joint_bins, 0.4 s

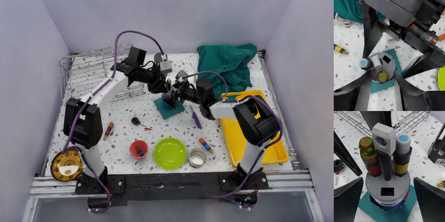R joints 28 105 49 44 -30 -6, 390 3 129, 50 85 -18, 86 -51 -1, 83. L joints -24 106 89 -32 46 40, 380 16 185, 12 -84 -53, -99 -14 0, 32. Camera -178 23 961, 49 -1 -87, -3 -100 0

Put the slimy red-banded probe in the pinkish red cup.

128 128 128 129 128 128 128 128 129 129 127 128 128 0
